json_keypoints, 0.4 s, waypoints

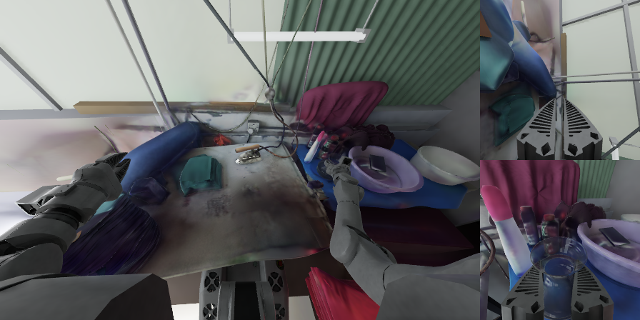R 633 -591 83, 76 -44 -47, -50 -87 0, 82. L 364 412 426, 92 24 -30, 31 0 95, 17. Base. Head 0 47. Camera 58 25 754, 67 0 -74, 0 -100 0
{"right": {"points": [541.8, -537.6, 139.8, 658.9, -546.5, 83.0, 608.0, -634.8, 83.5]}, "left": {"points": [253.4, 382.9, 462.8, 369.7, 412.3, 443.6, 358.1, 412.3, 408.7]}, "base": [0.0, 0.0, 0.000], "head": [0.000, 0.827]}

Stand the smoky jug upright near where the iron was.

{"right": {"points": [542.4, -538.3, 142.6, 657.7, -550.2, 85.9, 610.3, -632.6, 86.4]}, "left": {"points": [253.4, 382.9, 462.6, 369.8, 412.3, 444.0, 358.0, 412.3, 408.3]}}
